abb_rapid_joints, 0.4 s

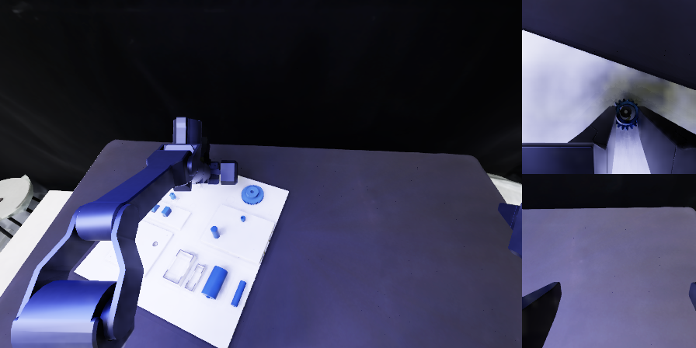R joints 0 70 73 -43 1 1, 354 -253 274, 77 -2 -64, -2 -100 0, 86. L joints 3 132 101 -24 0 0, 575 287 32, 57 4 -82, 6 -100 0, 12. Camera 178 94 543, 62 6 -78, 8 -100 -2
T_ROB_R: MoveAbsJ [-0.4,69.7,73.0,-43.2,0.8,0.7], vmax, fine, tool0;
T_ROB_R: g_MoveTo 86.0;
T_ROB_L: MoveAbsJ [3.4,132.3,101.1,-23.8,-0.1,0.3], vmax, fine, tool0;
T_ROB_L: g_MoveTo 11.6;

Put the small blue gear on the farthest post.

T_ROB_L: MoveAbsJ [3.4,132.3,101.2,-23.9,0.0,0.3], vmax, fine, tool0;
T_ROB_L: g_MoveTo 27.1;
